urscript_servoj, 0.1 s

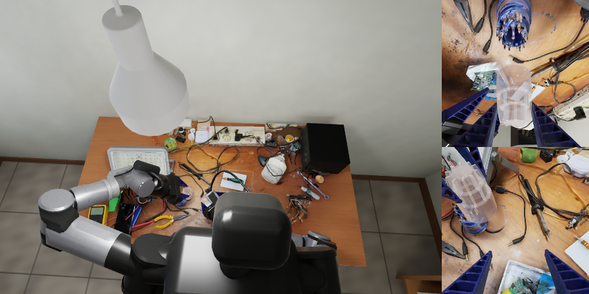R joints -24 -24 67 -121 9 62 -51, 288 102 92, 57 56 -60, 71 -71 0, 69. L joints -59 94 -80 -123 102 30 -48, 299 193 141, 14 -46 -88, 96 28 0, 43. Camera -20 29 1246, 44 3 -90, 6 -100 0
servoj([-0.4221, -0.4159, 1.1681, -2.1113, 0.1522, 1.0806, -0.8855]) # right
rq_move(85) # right
servoj([-1.0365, 1.6336, -1.4043, -2.1507, 1.7852, 0.5226, -0.8407]) # left
rq_move(149) # left

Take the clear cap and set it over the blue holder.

servoj([-0.4128, -0.4883, 1.1483, -2.2258, 0.1200, 1.1225, -0.8952]) # right
rq_move(83) # right
servoj([-1.0133, 1.6671, -1.3983, -2.1456, 1.8446, 0.5165, -0.7646]) # left
rq_move(181) # left
